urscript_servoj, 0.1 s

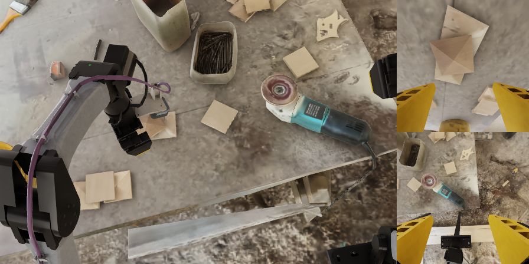R joints -12 76 97 -84 -5 -11, 268 -352 298, 45 -1 -89, 0 -100 1, 93. L joints -20 121 99 -67 -1 53, 385 170 62, 1 1 -100, -96 -29 -2, 92. Camera -7 -7 849, 41 3 -91, -17 -98 -11
servoj([-0.2141, 1.3341, 1.6896, -1.4712, -0.0885, -0.2001]) # right
rq_move(0) # right
servoj([-0.3542, 2.1178, 1.7253, -1.1672, -0.0097, 0.9280]) # left
rq_move(2) # left

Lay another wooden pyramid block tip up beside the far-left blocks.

servoj([-0.3703, 2.1935, 1.8617, -1.2264, -0.0100, 0.8396]) # left
rq_move(0) # left
